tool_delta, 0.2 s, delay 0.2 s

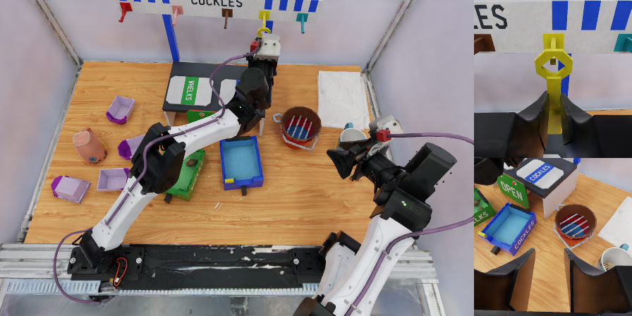R 250 594 333, -53 21 82, 84 0 54, 36. L 81 576 649, 6 -26 96, 100 0 -7, 15. Camera 855, 1 89 46, 100 -2 0

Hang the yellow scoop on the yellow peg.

R500500500500500500499 L501499510499500500485
